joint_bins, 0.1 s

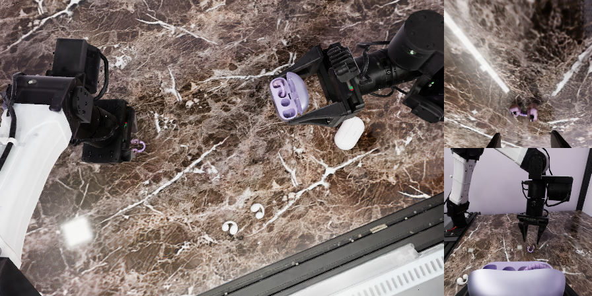R joints 38 99 38 58 -53 -2, 271 -61 182, 8 100 -3, 100 -8 -1, 64. L joints -25 119 90 -61 15 -90, 335 194 43, -12 -23 -97, 90 -43 -1, 44. Camera 135 98 757, 18 -7 -98, -37 -93 0

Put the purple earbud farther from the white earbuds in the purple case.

128 128 128 128 128 128 63 128 129 126 130 128 128 119
